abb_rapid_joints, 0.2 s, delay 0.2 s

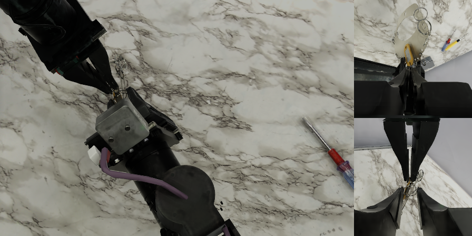R joints 55 114 65 52 2 -22, 350 157 186, 61 79 3, 74 -58 35, 23. L joints -6 110 112 -82 20 -62, 362 185 205, 11 -34 -93, 80 -52 28, 2. Camera 134 -4 755, 36 14 -92, 37 -93 0
T_ROB_R: MoveAbsJ [55.4,114.0,64.8,51.8,1.9,-21.6], vmax, fine, tool0;
T_ROB_R: g_MoveTo 23.2;
T_ROB_L: MoveAbsJ [-6.3,110.5,111.6,-82.3,19.9,-62.1], vmax, fine, tool0;
T_ROB_L: g_MoveTo 1.9;

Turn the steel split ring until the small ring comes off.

T_ROB_R: MoveAbsJ [56.0,116.4,65.3,54.7,2.9,-23.7], vmax, fine, tool0;
T_ROB_R: g_MoveTo 12.6;
T_ROB_L: MoveAbsJ [-6.4,110.5,111.8,-81.7,18.7,-62.1], vmax, fine, tool0;
T_ROB_L: g_MoveTo 0.0;
